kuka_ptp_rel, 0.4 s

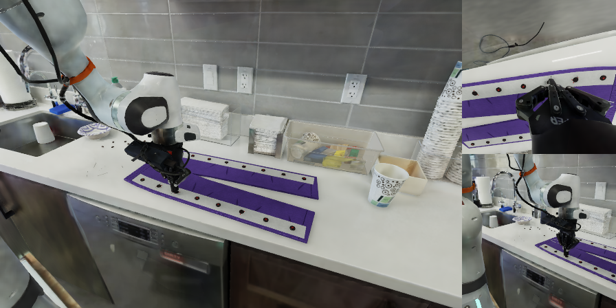R joints -5 -2 5 -150 1 149 -1, 432 0 28, 0 0 -100, 0 100 0, 1. Camera 28 -467 481, 74 47 -49, 55 -84 1

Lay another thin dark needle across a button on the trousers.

PTP_REL {A1 0.01, A2 -0.11, A3 0.00, A4 -0.12, A5 0.02, A6 0.03, A7 0.00}
GRIP(15.9)
